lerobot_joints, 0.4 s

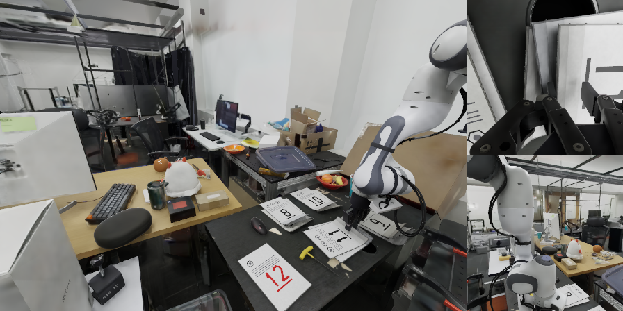R joints -38 54 6 -127 -1 180 -16, 412 -215 34, 4 10 -99, 32 94 11, 35. Camera 241 588 615, 72 -60 -36, -64 -77 0
{"j1.pos": -38.1, "j2.pos": 53.6, "j3.pos": 6.5, "j4.pos": -127.2, "j5.pos": -0.7, "j6.pos": 179.8, "j7.pos": -16.5, "grip.pos": 41}

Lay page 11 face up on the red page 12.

{"j1.pos": -36.5, "j2.pos": 55.3, "j3.pos": 5.2, "j4.pos": -125.3, "j5.pos": -0.7, "j6.pos": 179.7, "j7.pos": -16.2, "grip.pos": 0}
